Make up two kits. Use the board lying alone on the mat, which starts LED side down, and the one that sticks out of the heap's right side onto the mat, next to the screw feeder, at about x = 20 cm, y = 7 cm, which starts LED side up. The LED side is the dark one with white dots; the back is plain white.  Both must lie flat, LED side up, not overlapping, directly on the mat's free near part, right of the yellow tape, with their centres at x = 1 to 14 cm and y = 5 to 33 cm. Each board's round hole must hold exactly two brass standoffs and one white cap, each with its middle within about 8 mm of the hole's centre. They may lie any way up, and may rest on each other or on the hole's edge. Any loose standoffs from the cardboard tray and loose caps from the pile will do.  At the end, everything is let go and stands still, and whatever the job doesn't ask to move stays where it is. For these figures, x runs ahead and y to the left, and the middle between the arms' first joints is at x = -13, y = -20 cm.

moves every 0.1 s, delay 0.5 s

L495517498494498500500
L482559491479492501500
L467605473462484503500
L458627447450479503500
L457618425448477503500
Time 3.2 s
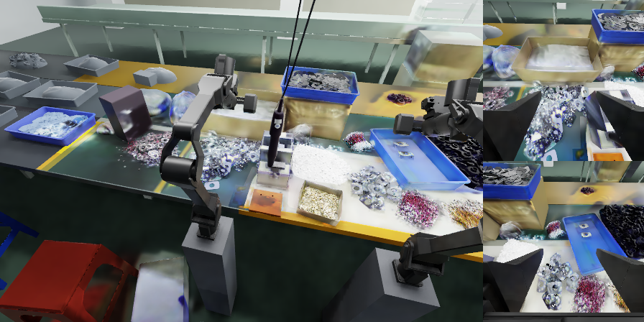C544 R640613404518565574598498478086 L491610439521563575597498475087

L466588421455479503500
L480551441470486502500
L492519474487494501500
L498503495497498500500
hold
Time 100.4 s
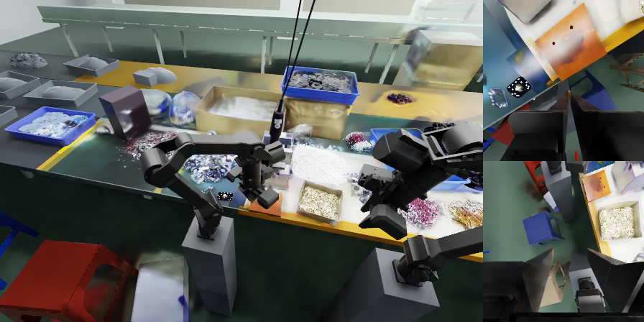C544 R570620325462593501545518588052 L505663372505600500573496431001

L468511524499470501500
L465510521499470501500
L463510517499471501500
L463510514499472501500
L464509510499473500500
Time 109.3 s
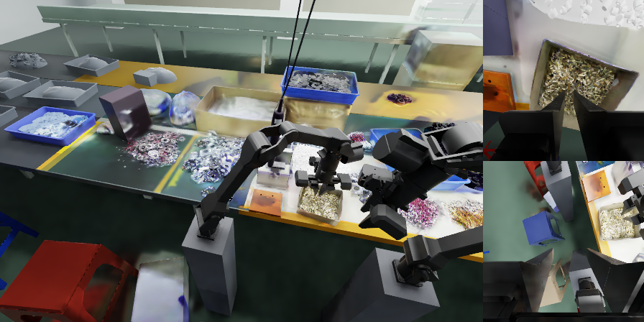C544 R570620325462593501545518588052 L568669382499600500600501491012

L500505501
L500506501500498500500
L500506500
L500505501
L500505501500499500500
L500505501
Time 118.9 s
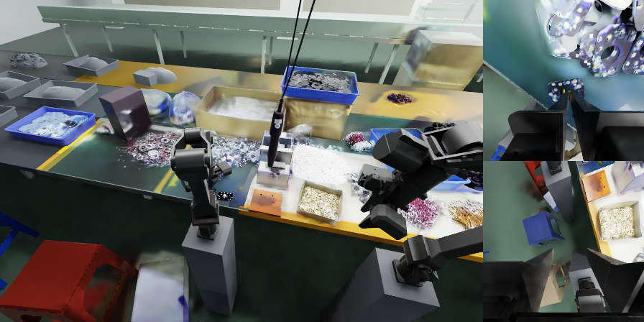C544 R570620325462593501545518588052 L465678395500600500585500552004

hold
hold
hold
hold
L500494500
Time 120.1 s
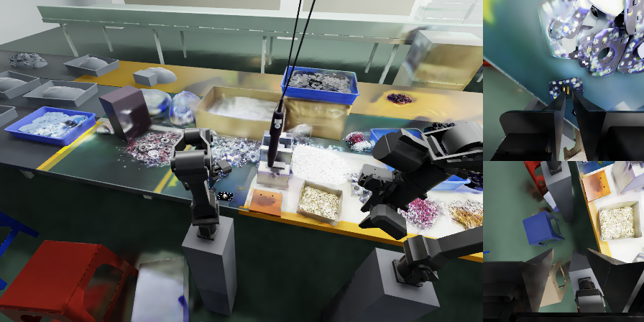C544 R570620325462593501545518588052 L465674395500600500586500552010

L501499501500502500500
L505498501500507500500
L511497501501515501500
L516496502502523502500
L521494501502530503500
L525493500502535503500
L529492499502540503500
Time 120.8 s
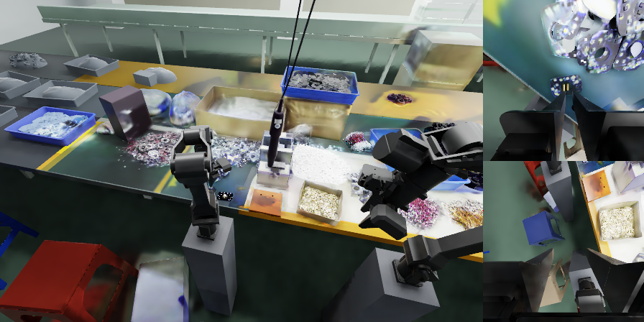C544 R570620325462593501545518588052 L466673395500600500587500549010

L532492496503544504500
L535491493504548504500
L536490489504550505500
L536489486504551505500
L535489483504552505500
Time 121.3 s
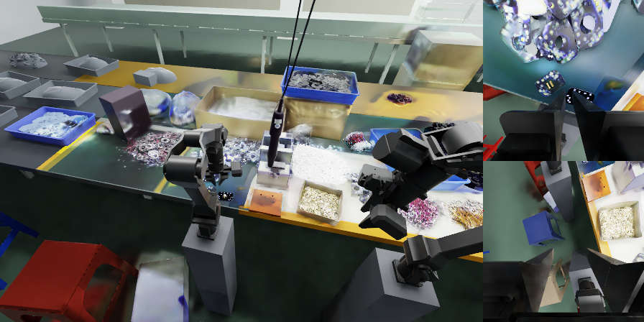C544 R570620325462593501545518588052 L477670395498600504600502498010

L533490480505552505500
L530490477505551504500
L528490475505549504500
L524490475505545504500
L521490475505542504500
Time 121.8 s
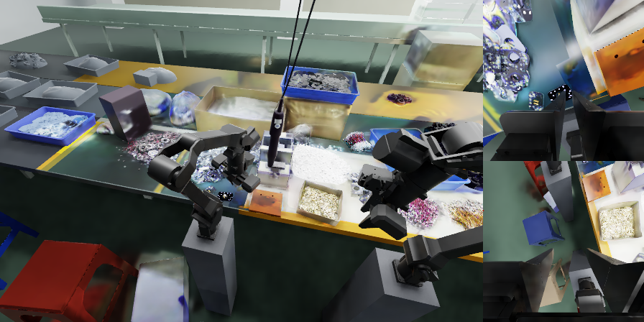C544 R570620325462593501545518588052 L494665389498599513563511423010

L517492477505537503500
L514493479505532502500
L510494482504526502500
L507496487503519501500
L504497492502511500500
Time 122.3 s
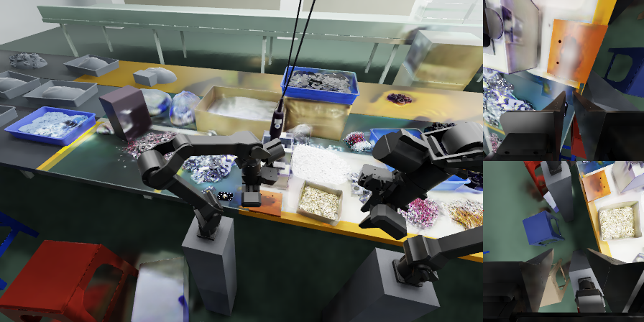C544 R570620325462593501545518588052 L507660377505598520485520403010

L501499497500505500500
hold
hold
hold
hold
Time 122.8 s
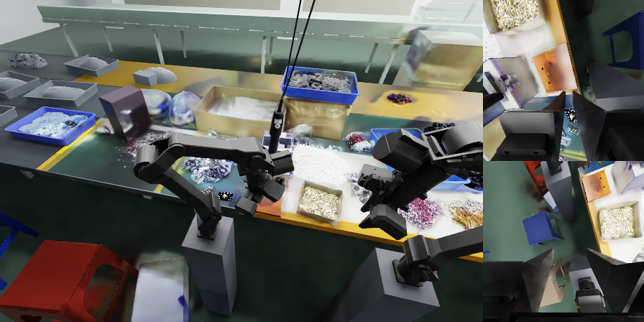C544 R570620325462593501545518588052 L512658370512597522447525419010

hold
L502499501500499500500
L508495504501498501500
L517489509501497500500
L525485514501496500500
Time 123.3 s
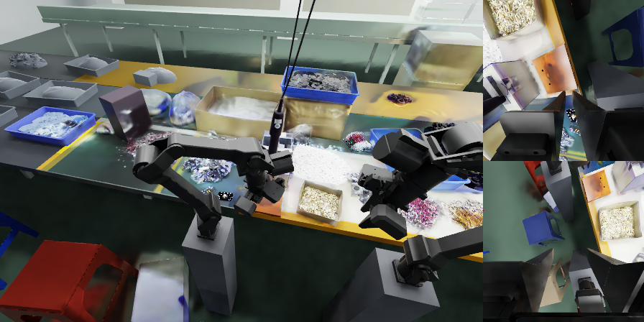C544 R570620325462593501545518588052 L512658370512597522446525419010

L532484519502495500500
L540484525502494500500
L545486531502493501500
L548490535502492501500
L550495540503492500500
L550501545503491500500
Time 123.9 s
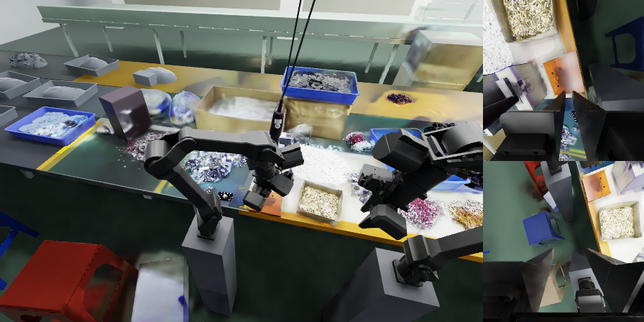C544 R570620325462593501545518588052 L521652375511597524451526417010

L548508548502491501500
L544515549502491501500
L538519549502492501500
L533522547502493501500
L527525544502493501500
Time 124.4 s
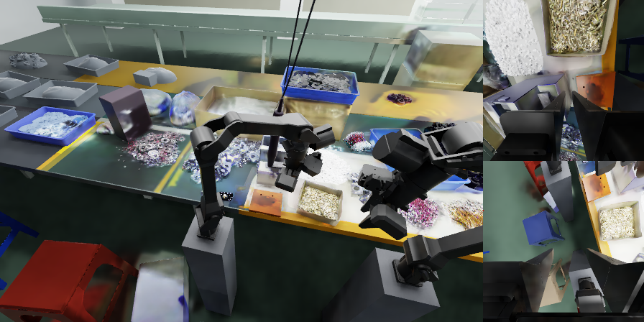C544 R570620325462593501545518588052 L545649393506596529462529412010

L520524537502494501500
L515522531501495501500
L510516523501497500500
L505510514
L501504506
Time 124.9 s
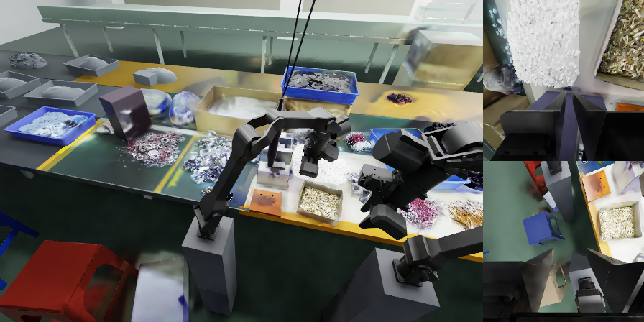C544 R570620325462593501545518588052 L563660416500595532474531409010

hold
hold
hold
hold
hold
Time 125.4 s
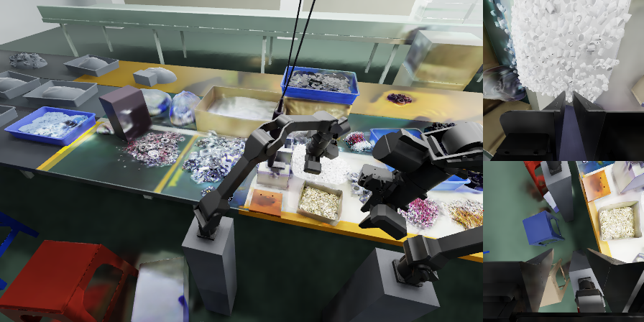C544 R570620325462593501545518588052 L568667426498594533478532408010

L500501501500499501508
L501503502500499501508
L501504503
L500504503
L501504504
L501504504
L501503503
L500503503
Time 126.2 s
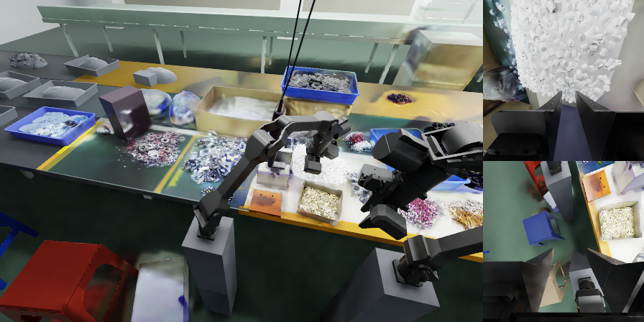C544 R570620325462593501545518588052 L568668427497594533478532408018

L500504502
L500505502
L500505501
L500503501
hold
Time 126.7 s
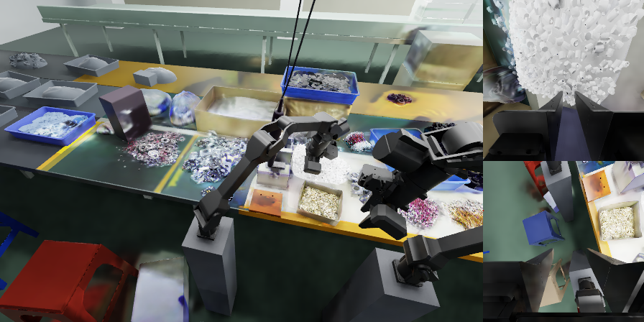C544 R570620325462593501545518588052 L568669428497594533479532408018

hold
hold
hold
hold
hold
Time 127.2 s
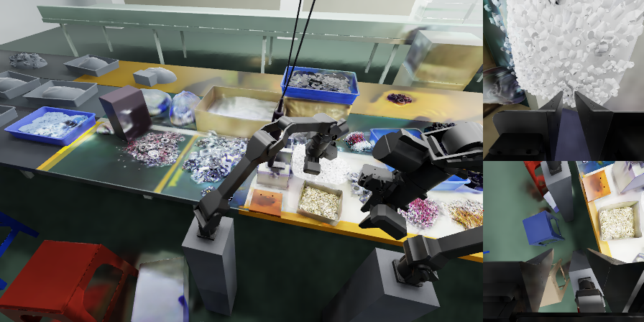C544 R570620325462593501545518588052 L568671429497594533478532408018

L500501500500500500495
L499500500500500500495
L499501500500500500492
L500500502500500500495
L500494498500500500495
L500488497500499500496
L500485496
L501486496
L501492497501500499505
L500496499
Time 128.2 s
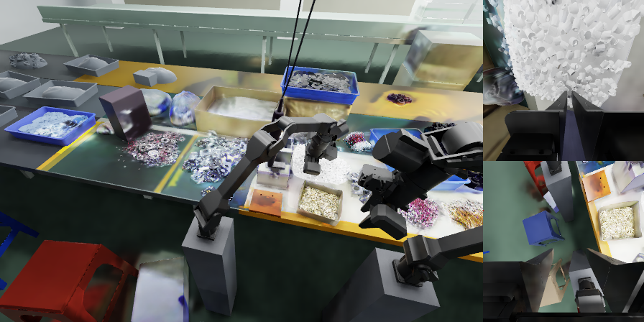C544 R570620325462593501545518588052 L568671428497595532478531408005

hold
hold
hold
hold
hold
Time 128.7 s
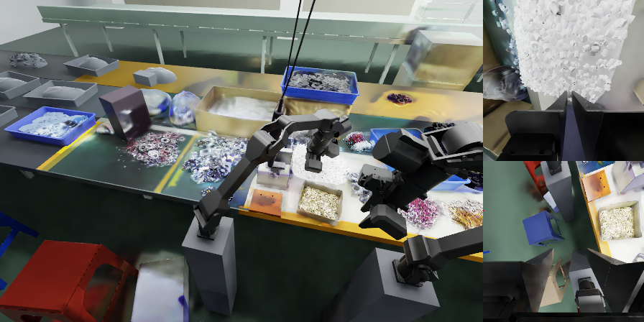C544 R570620325462593501545518588052 L568666427497594533478532408005

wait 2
L500498498
L497493491499502500500
L494486482498503499500
L489480473498504499500
L483476466497505498500
L478474459497507498500
L471475454496507498500
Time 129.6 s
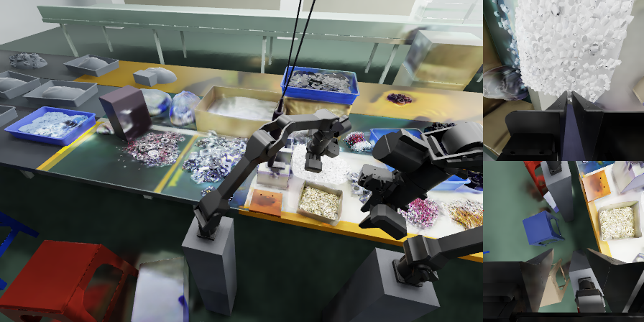C544 R570620325462593501545518588052 L568665426497594533478532408005

L465477450496508498500
L459483450495508498500
L455488449495508498500
L451494450495508497500
L451501454495509498500
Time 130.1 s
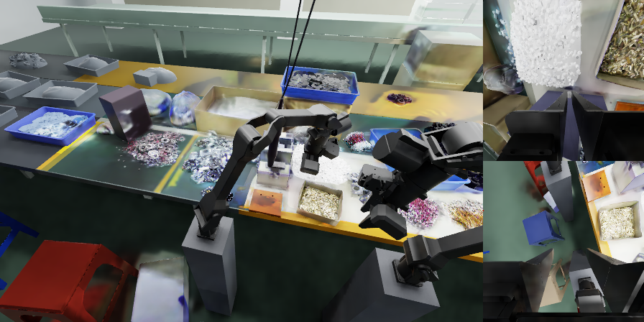C544 R570620325462593501545518588052 L559653408503596528470528409005

L451507458496509498500
L454511463496508498500
L458515468496506499500
L464516474496505499500
L470516479497505499500
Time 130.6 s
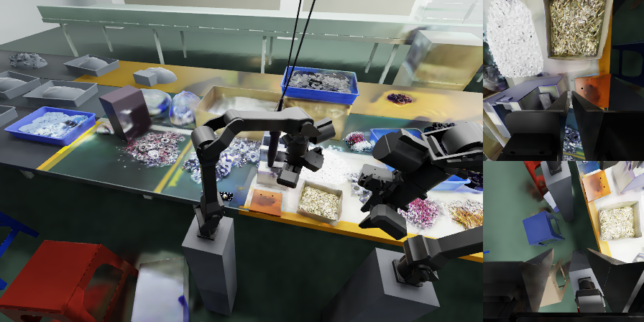C544 R570620325462593501545518588052 L536646384510598520459522412005

L479513486498504499500
L488508492
L495502497
hold
hold
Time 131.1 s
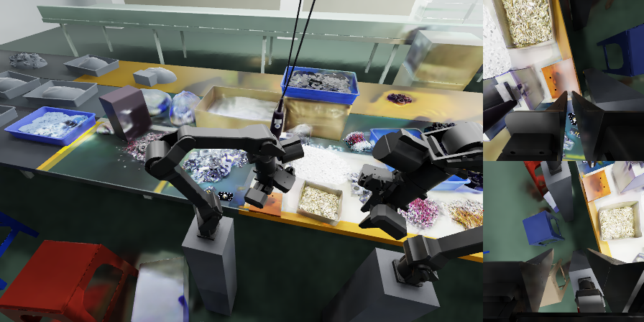C544 R570620325462593501545518588052 L516653369515598512450518416005

hold
hold
L500501501500498500500
L499502505499493500500
L496504512498486500500
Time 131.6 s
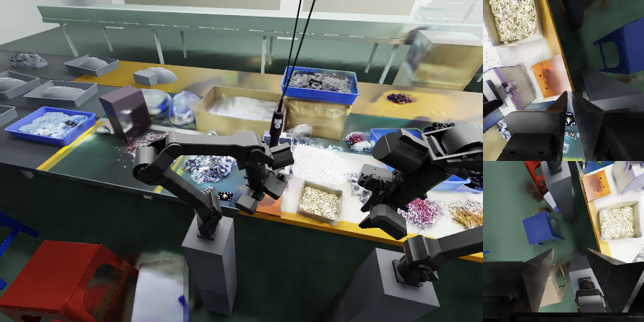C544 R570620325462593501545518588052 L513654367515598511448518416005

L493507518497478500500
L490509522496471500500
L486510525496465499500
L482511528496460499500
L478512530495456499500
L474513529495453499500
L469514527495451499500
L466514525495449498500
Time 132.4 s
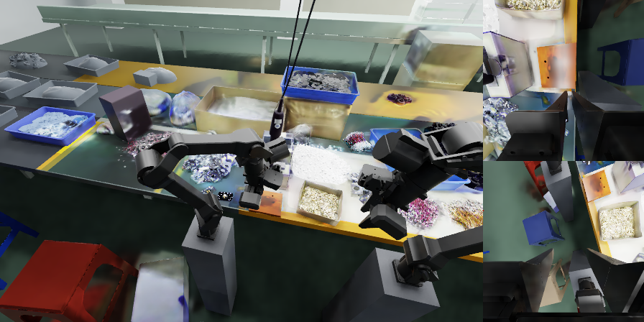C544 R570620325462593501545518588052 L509658375511599512486514402005

L463514523495447498500
L462514518495448498500
L461514513496449498500
L462513509496452498500
L464512506496454498500
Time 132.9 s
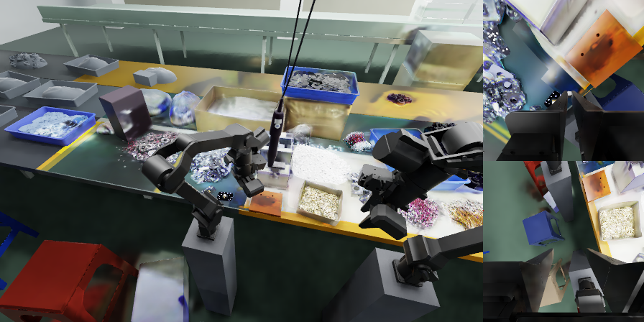C544 R570620325462593501545518588052 L495664389503599510563506422005

L466511503497457498500
L470510500497462499500
L474509498497467499500
L480507497498473499500
L485505497499481499500
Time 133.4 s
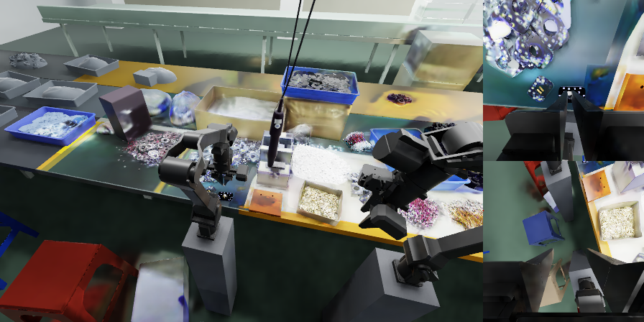C544 R570620325462593501545518588052 L477670395500600504600500497005

L492503498499489499500
L496502499499495500500
hold
hold
hold
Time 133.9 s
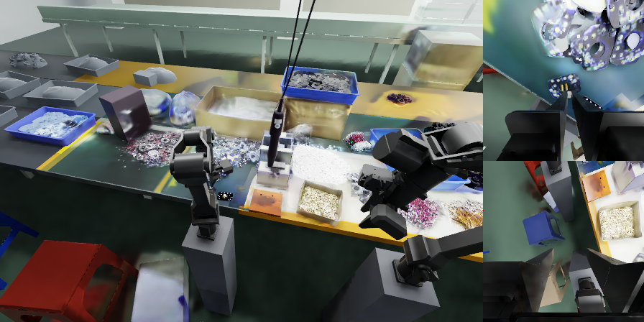C544 R570620325462593501545518588052 L465674395500600501587499549005

hold
L500502500
L500504500
L500505500
L500505500
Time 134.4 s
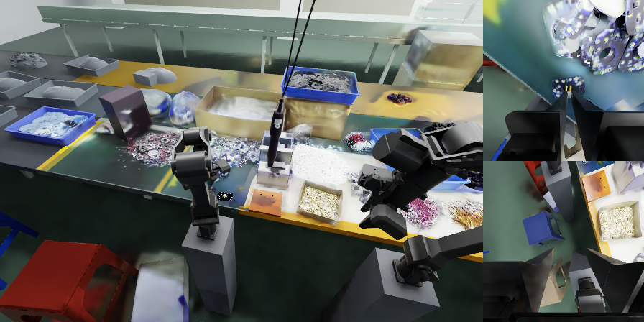C544 R570620325462593501545518588052 L464675394501600500586499552005

L500505500
L500505499
L500504500
L500503500
hold
hold
